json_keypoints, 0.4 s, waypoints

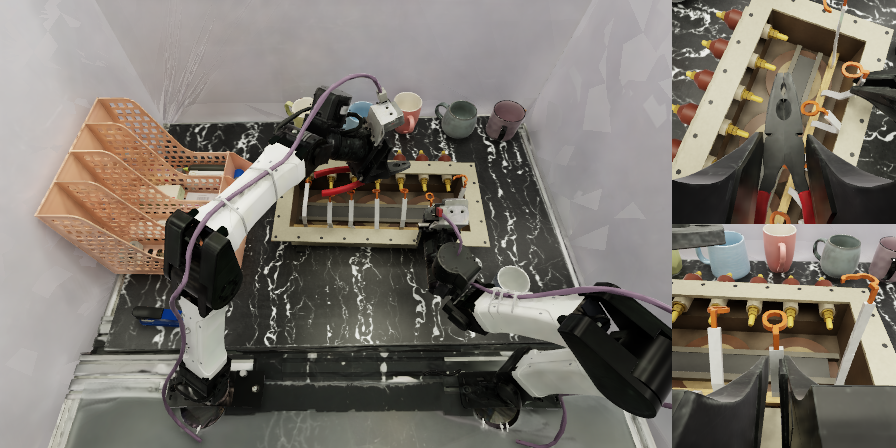R 339 -155 165, 100 -2 0, -2 -100 2, 10. L 410 -55 235, 25 -84 -48, -95 -31 5, 31. Camera -94 31 847, 51 2 -86, 1 -100 -2
{"right": {"points": [218.6, -152.6, 164.4, 338.9, -140.3, 164.3, 338.3, -169.9, 165.0]}, "left": {"points": [380.0, 46.3, 292.2, 386.0, -62.6, 235.9, 434.7, -46.6, 233.6]}}

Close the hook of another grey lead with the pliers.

{"right": {"points": [233.3, -154.7, 194.3, 347.6, -156.7, 156.6, 345.7, -176.6, 157.3]}, "left": {"points": [375.0, 57.4, 280.5, 386.7, -45.5, 218.7, 409.6, -38.4, 216.0]}}
